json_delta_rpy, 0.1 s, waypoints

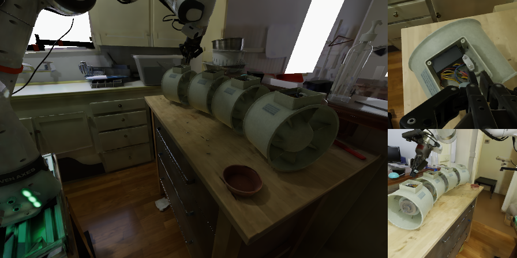R 752 155 261, 16 57 -81, 91 -40 -10, 12. Camera 141 -597 321, 60 66 -45, 75 -66 3

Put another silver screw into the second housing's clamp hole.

{"arm": {"position": {"x": -50.1, "y": -47.7, "z": 43.9}, "rotation": {"roll": -12.0, "pitch": -0.6, "yaw": 3.0}, "grip": 0.23}}
